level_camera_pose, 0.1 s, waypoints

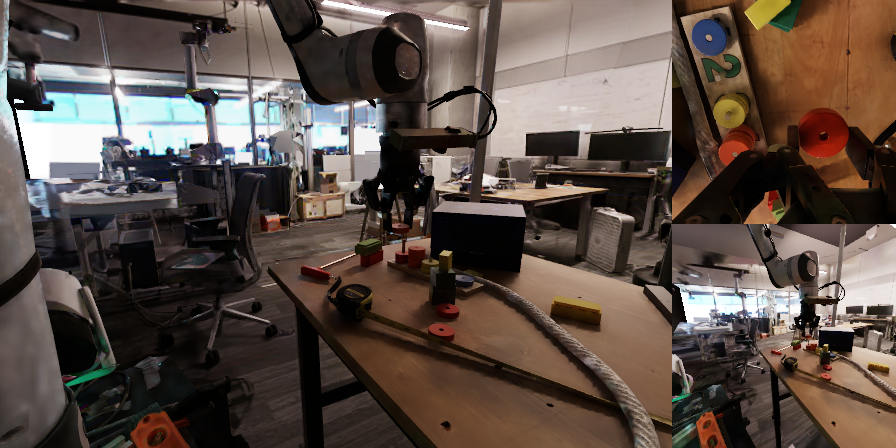R 115 143 629, 1 100 4, -94 2 -35, 36. Camera 269, 0 22 98, 100 2 0
R529536407501600504406502465036

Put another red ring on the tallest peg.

R536541427500600500411500455000
